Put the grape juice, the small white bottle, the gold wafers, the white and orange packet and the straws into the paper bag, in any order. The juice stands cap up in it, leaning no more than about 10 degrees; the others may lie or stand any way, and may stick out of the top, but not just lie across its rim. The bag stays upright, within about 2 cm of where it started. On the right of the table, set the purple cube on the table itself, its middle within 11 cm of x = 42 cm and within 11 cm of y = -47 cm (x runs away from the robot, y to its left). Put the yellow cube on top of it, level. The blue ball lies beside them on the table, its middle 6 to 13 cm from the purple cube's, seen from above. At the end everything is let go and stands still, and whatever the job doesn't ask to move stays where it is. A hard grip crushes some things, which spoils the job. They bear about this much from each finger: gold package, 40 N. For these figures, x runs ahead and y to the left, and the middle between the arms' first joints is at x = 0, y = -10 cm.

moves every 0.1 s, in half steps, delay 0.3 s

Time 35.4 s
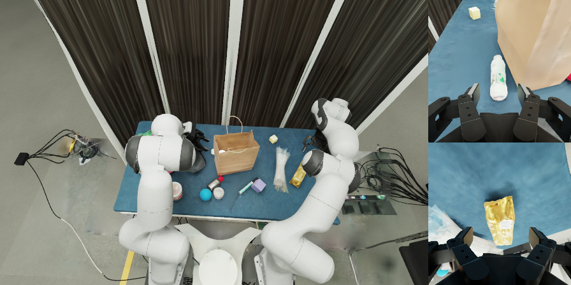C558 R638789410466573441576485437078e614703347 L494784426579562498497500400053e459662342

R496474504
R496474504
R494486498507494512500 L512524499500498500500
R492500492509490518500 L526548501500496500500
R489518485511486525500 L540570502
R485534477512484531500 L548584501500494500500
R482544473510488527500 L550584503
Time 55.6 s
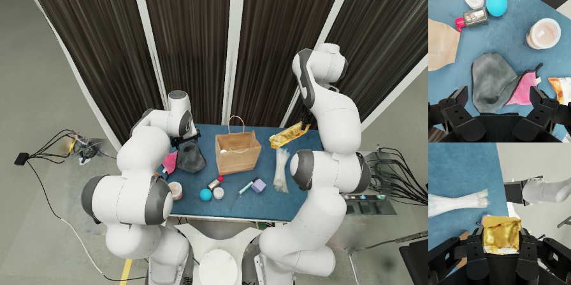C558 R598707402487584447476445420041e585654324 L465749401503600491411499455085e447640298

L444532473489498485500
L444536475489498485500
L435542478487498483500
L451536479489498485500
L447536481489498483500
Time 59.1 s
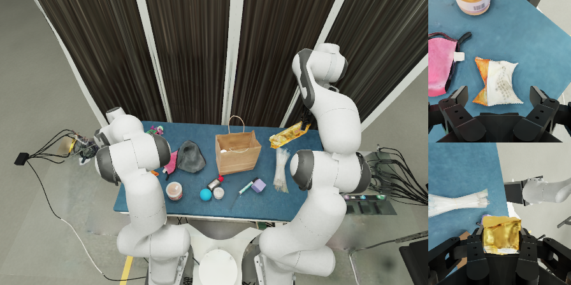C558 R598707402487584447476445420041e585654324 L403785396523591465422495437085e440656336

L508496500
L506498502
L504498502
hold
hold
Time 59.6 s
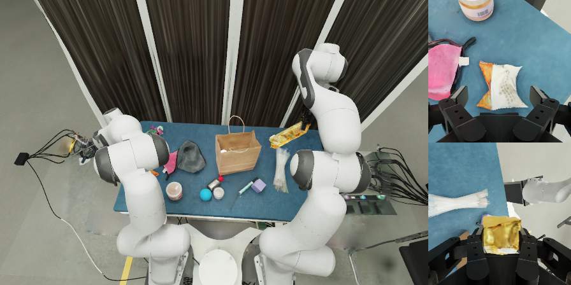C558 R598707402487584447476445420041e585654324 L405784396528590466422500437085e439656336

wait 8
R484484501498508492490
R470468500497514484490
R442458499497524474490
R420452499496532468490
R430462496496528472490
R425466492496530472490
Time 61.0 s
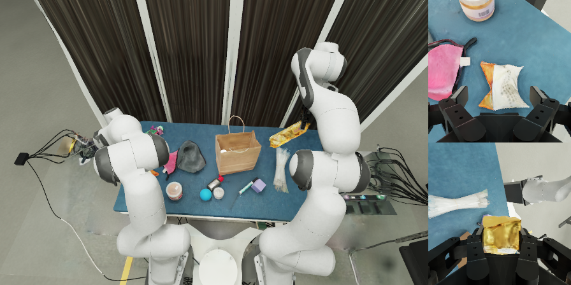C558 R594703403489584447468447422041e583654324 L405784396528590466422500437085e439656336

R423468488496532470490
R439474485497528476490
R429474486499530474490
R423474484498534472490
R435476484499530476490
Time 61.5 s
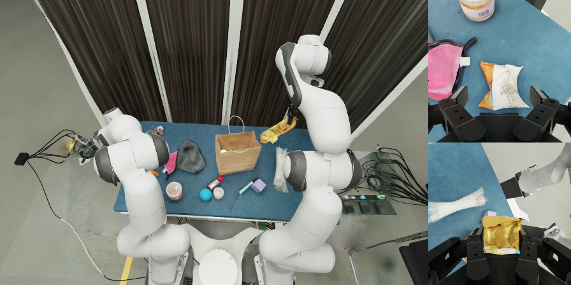C558 R580699404495585447448453429041e578654325 L405784396528590466422500437085e439656336

R425476484499530474490
R417476485498532472490
R429478486499530476490
R421480488501530474490
R415482491501534474490
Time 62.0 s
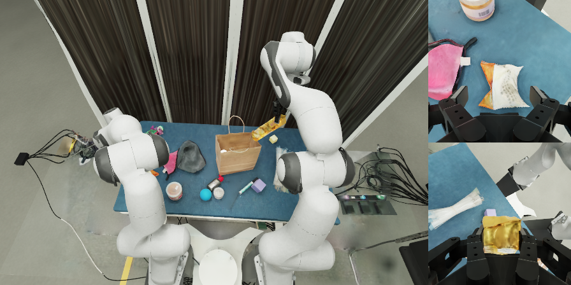C558 R567696403501585447430463439041e573654325 L405784396528590466422500437085e439656336

R431486492501530478490
R423490492501530476490
R416492495501534474490
R428496498499530478490
R420498499499530476490
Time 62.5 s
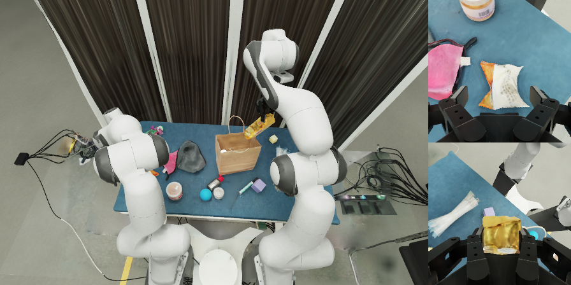C558 R555694402506586449418475449041e569654325 L405784396528590466422500437085e439656336

R414500501501532474490
R434500502501528480490
R432504502501528480490
R434508502501528480490
R438516500501530478490
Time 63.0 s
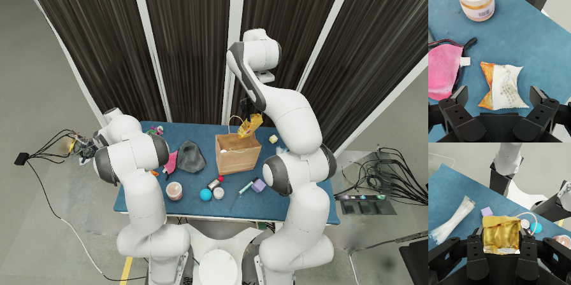C558 R541694402511585449408489463041e563657328 L405784396528590466422500437085e439656336

R440524499503528478490
R458522498501522484490
R478516499501516490490
R492510502502512496490
R500506504502510498490
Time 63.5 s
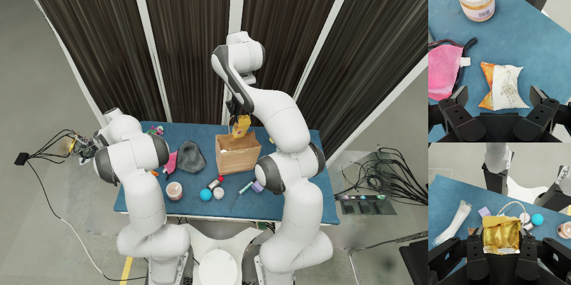C558 R530697402515584448403501475041e559660330 L405784396528590466422500437085e439656336

R500530502502508498490
R498556500502508498490
R498584498500508498490
R501600490498508498490
R505604484498508498490
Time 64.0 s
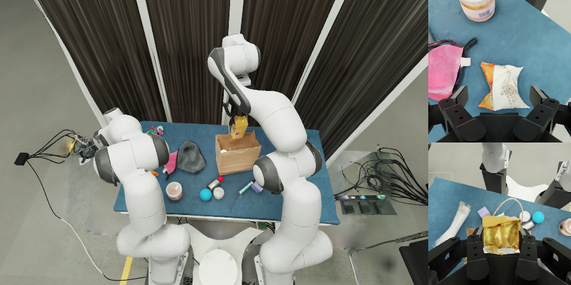C558 R529702404515585449403503477041e558660331 L405784396528590466422500437085e439656335

R509600477500506498490
R509596475502506500490
R509592475502506500490
R509590475502506500490
R507590476502506502490
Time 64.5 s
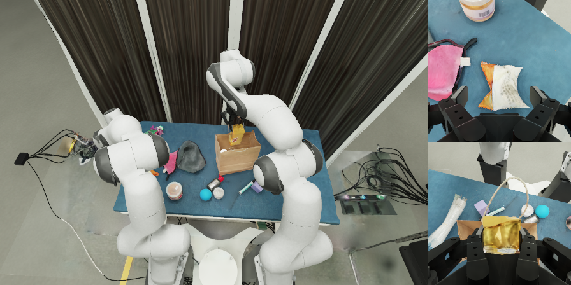C558 R528722405516584447403504477041e558660331 L405784396528590466422500437085e439656335

R507592476502506502490
R505592476502506502490
R503592476506506502490
R501594476508506502490
R501588476516506503490
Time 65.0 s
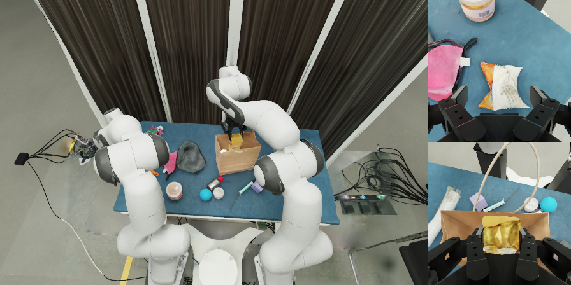C558 R528740404515584448403504477041e558659330 L405784396528590466422500437085e439656335

R503580476522504505490
R503556476520504505490
R505534476514504503490
R505514478510506501490
R505504482506506500490
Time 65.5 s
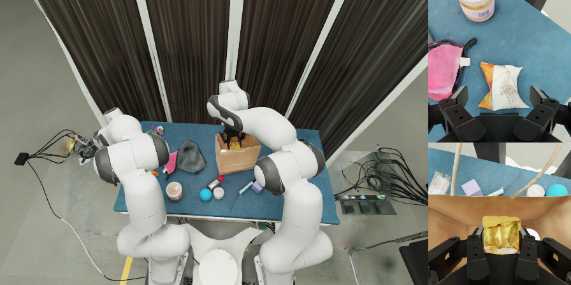C558 R528757403513588454403503477041e559659329 L405784396528590466422500437085e439656335

R505500482506506500490
R505500484504506500490
R505498482504506500519
R505498482504506500519
R505498484504506500519
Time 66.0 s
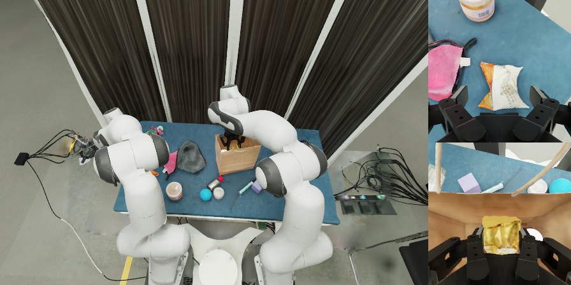C558 R528759403513589456403503477041e559657327 L405784396528590466422500437085e439656335

R505496482504506500515
R507496480
R505500480
R500472498
R493444518
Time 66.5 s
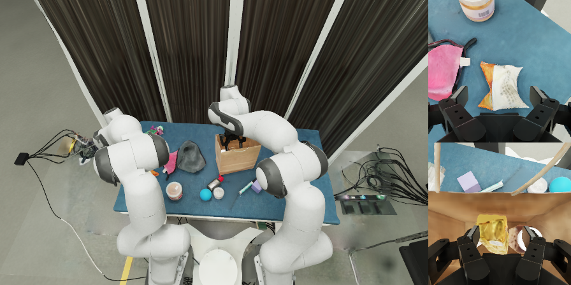C558 R528758402513590458402503478060e559656326 L405784396528590466422500437085e439656335

R488400527
R488364529
R514354529
R540360528
R566404528
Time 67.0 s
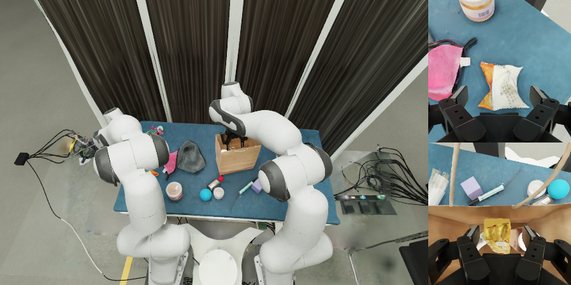C558 R529745403513590459402504480060e561653322 L405784396528590466422500437085e439656335

R586446529494498502500
R596478531494494502500
R574498526492492500500
R571498524492492500525
R571496524494492500525
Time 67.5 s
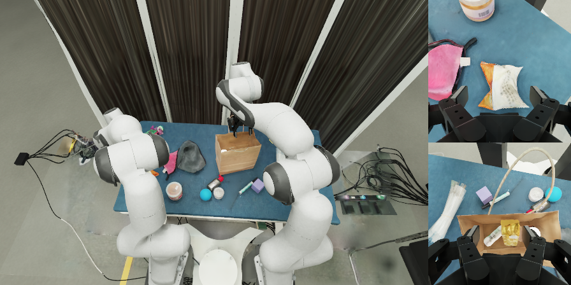C558 R540729407511591460402504483060e564651320 L405784396528590466422500437085e439656335

R582492527494492500525
R565492524494494500513
R570502526492498502500
R572514528490502503500
R580526531486504505500
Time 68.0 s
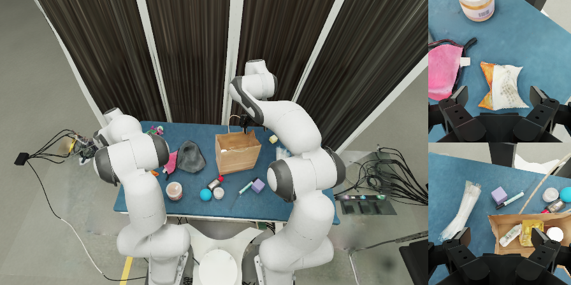C558 R554729409511591459402504483085e567651321 L405784396528590466422500437085e439656335

R562526529488502503500
R558542533486504505500
R552556535484506505500
R554566537484508507500
R542558534484506507500
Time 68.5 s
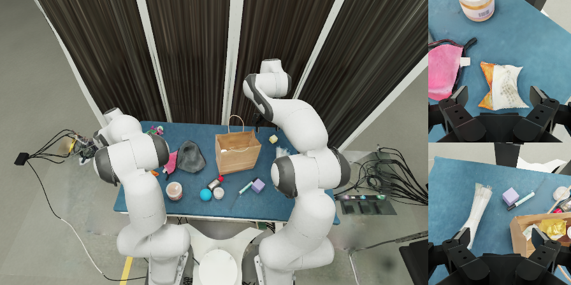C558 R569732411508589456401504490085e571653324 L405784396528590466422500437085e439656335

R544562536484506509500
R542566536484508509500
R546572535485512511500
R534558532487508511500
R536564532487510511500
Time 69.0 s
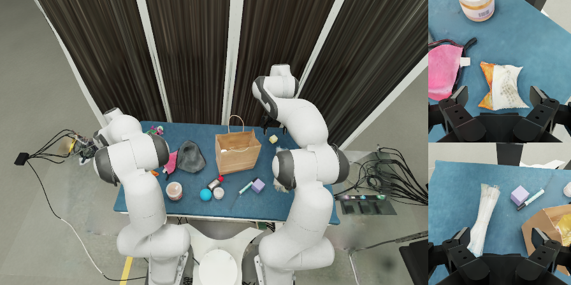C558 R580742413505586450400504497085e574658331 L405784396528590466422500437085e439656335

R536568532485510511500
R540574534485512511500
R530564532487508511500
R532570532485510511500
R534574530484510509500
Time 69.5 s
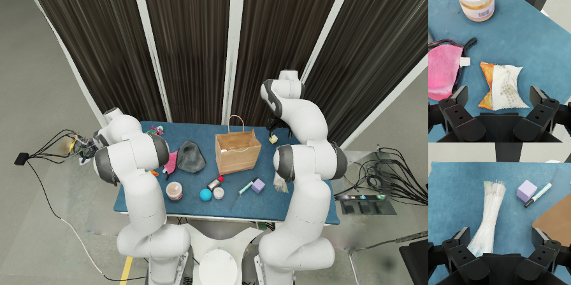C558 R589753415499583445400502506085e578666338 L405784396528590466422500437085e439656335

R538582530482512509500
R528570528486510509500
R526572527486510509500
R521568525488510509500
R517562523488508507500
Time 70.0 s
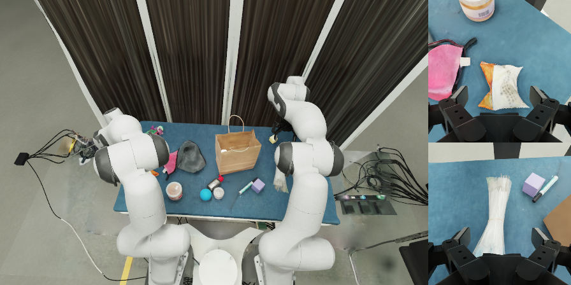C558 R598765417493579439401502513085e582675345 L405784396528590466422500437085e439656335

R513558523488508507500
R505544522490506507500
R499540518492506506500
R497536516492506504500
R495534512492506504500
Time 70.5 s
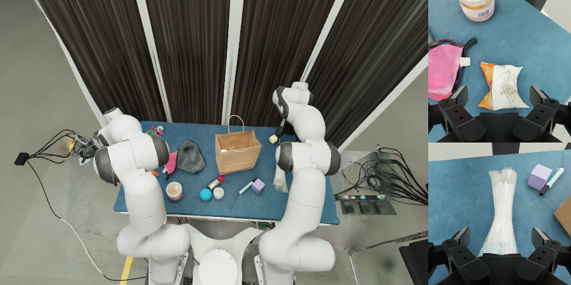C558 R603773418490576436402501518085e585683350 L405784396528590466422500437085e439656335

R493532512492506504500
R493534512492506504500
R493534512494506504500
R495534510494506504500
R493530510494504504500
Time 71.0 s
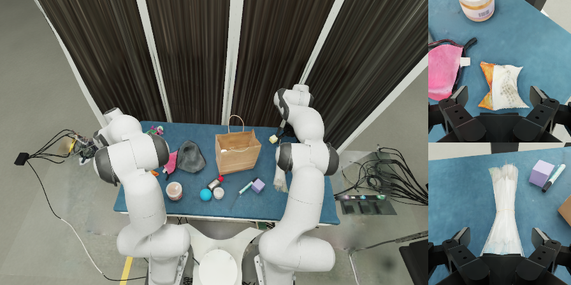C558 R604777418488575435402502520085e586688352 L405784396528590466422500437085e439656335

R493524512494504504500
R491520513496502506500
R489518513496502506500
R489516513496502506500
R489516513496502504500
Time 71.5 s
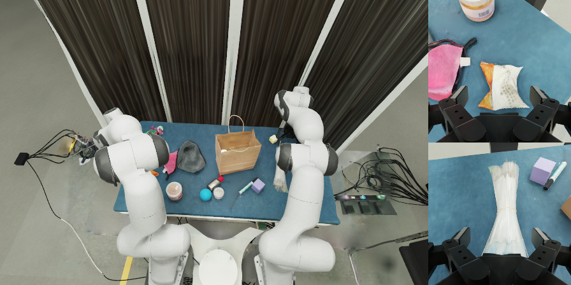C558 R605779417487574434402502521085e587691353 L405784396528590466422500437085e439656335

R493514514
R497512518
R499504520
R501494520
R501486516
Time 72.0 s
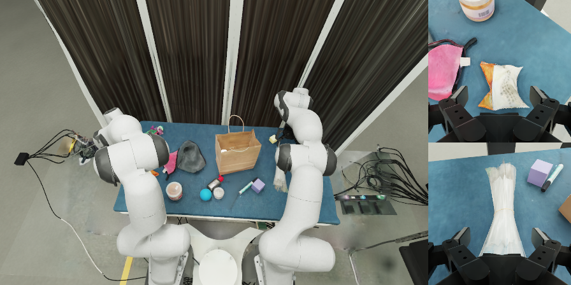C558 R603783417484571432403500522085e587694354 L405784396528590466422500437085e439656335

R500484508
R500488502
R498496496
R498498494
R498500494
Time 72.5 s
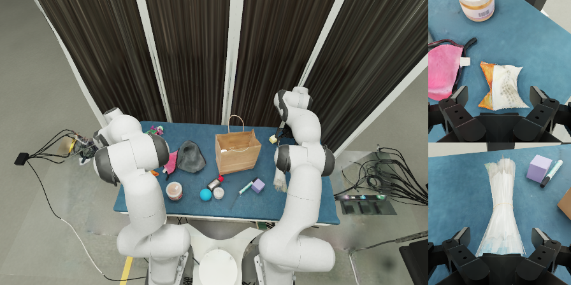C558 R604781420485573433402500522085e587697355 L405784396528590466422500437085e439656335

R498500492
R500500492
R500500494
R500498494
R500496498
R498496498
R498496500
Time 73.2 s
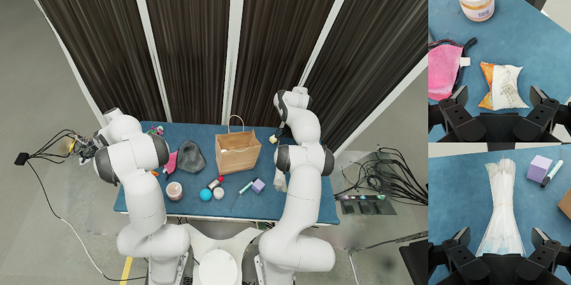C558 R603782419485572433402501522085e587696355 L405784396528590466422500437085e439656335

hold
hold
R500504504
R500504502
R500504502
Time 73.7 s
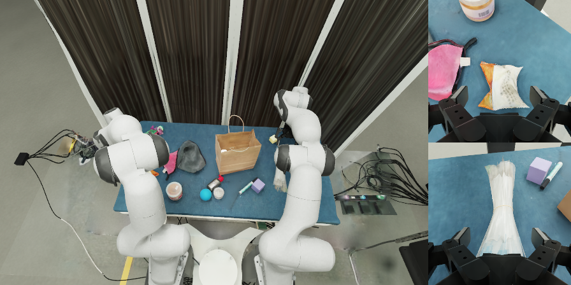C558 R603781419485573433402501522085e587695355 L405784396528590466422500437085e439656335

hold
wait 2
R496526494 L502526494
R491552486 L503552488500498500500
R489574477 L507576482
R486586469 L509594481500496498500
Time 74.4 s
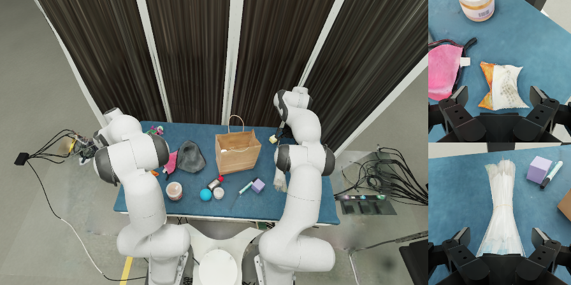C558 R603782419485573433402501522085e587695355 L405784396527590466422500437085e440656336

R486582467 L511598485
R488576467 L512596491
R493556474 L510578497
R495540482 L506562504502500494500
R497524490 L502542508504500494500
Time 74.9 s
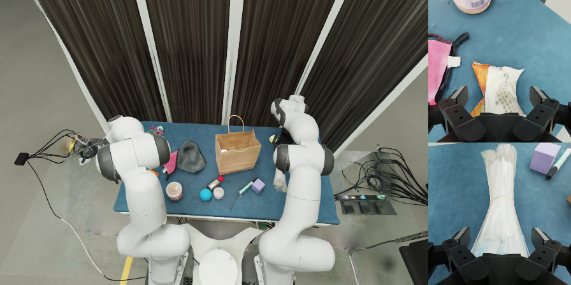C558 R601797414485573433402501522085e586695355 L407798391525590465423497436085e440659339

R498514496 L500530508504500492500
R498506498 L501522510506500492500
R498504500 L501518510506500492500
L501516510506500492500
L500516508504502492500
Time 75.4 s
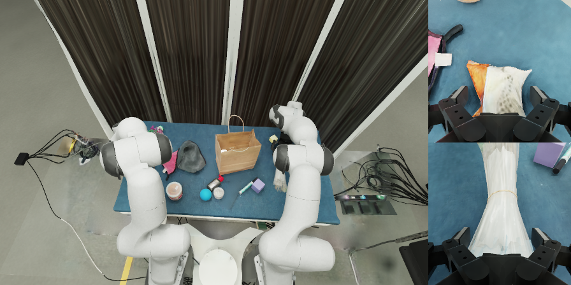C558 R601802412485573433403501522085e586695355 L407803390525590465424496436085e440662342

R498502500500498502460 L500516508504502492500
R498502500500498502460 L502516508504502492500
R498502500500498502460 L500516508504500494500
R498502500500498502460 L498514508
R498504500500498502460 L496508508500500498460
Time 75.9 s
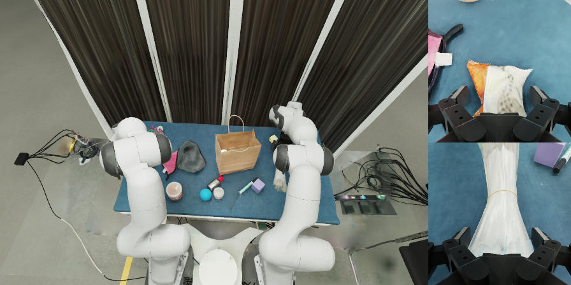C558 R601802412485573433403501522063e586695355 L408804390527590466423499436085e439662343

R500502500500498502460 L498504508500500500460
R500502500500498502460 L498500508500500500460
L500502502498500500460
R500472500 L502502498498500500460
R500442500 L502502498498500500460
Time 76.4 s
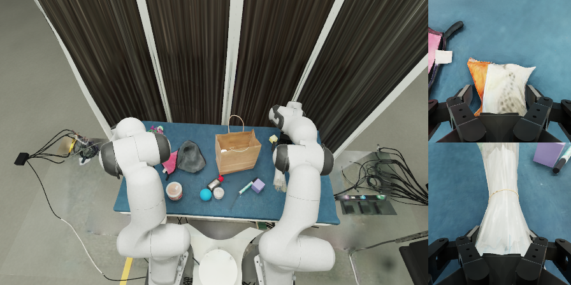C558 R600802412485573433403501522055e586694355 L407805391528590467423500436073e439663344

R500412500
R500388498
R502406496
R502434494 L502478498
R503466490 L500458498
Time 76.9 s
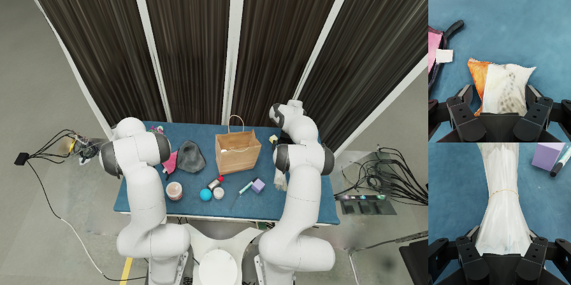C558 R600793413485573434402500522055e585692354 L407805391528590467423500436072e439663344

R503488486 L500444498
R503496486 L500444498
R503494488 L498438494
R504490492 L497434490
R504490496 L497432486
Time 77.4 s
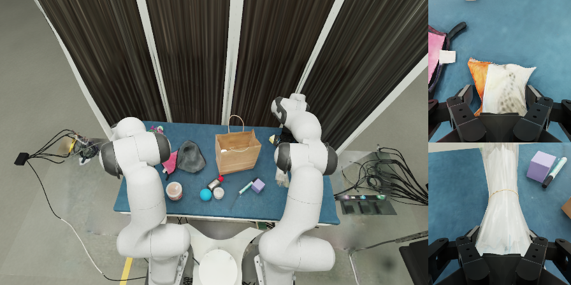C558 R600788413484573434403499522055e585688352 L408803392529589466423501436072e439663343

R506490498 L499434486
R506492500 L499438484
R504494500 L501442484
R504496500 L501444482
L501446482
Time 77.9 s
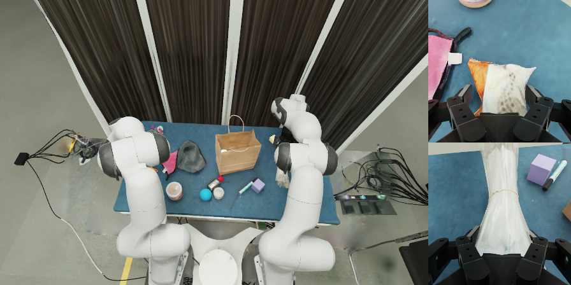C558 R600787412484573433402499522055e585688352 L407798393530589467423502436072e439661341

L501450482
L499456482
L499460480
L499464480
L501466480
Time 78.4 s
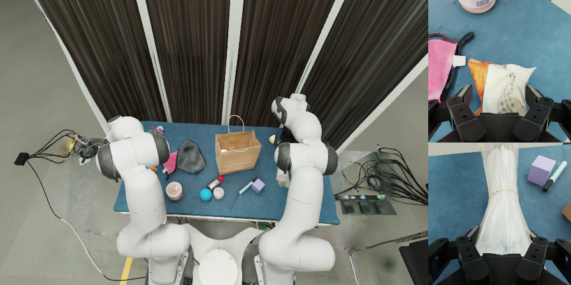C558 R600787412485573433402499522055e585687352 L407795394530589467423502436072e439659339

L501466480
L503468484
L505472488
L504482492
L502492496
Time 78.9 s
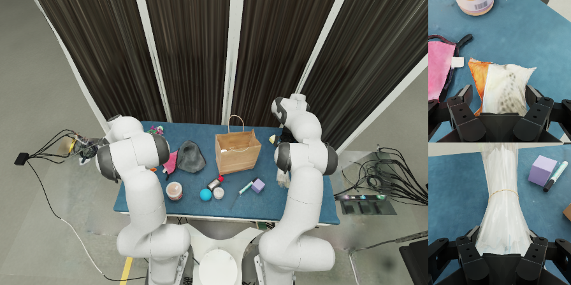C558 R601787412485573433402500522055e585687352 L407792392528589465423499436072e439658337

hold
L498506502
L496508504
L496508506
L496508506
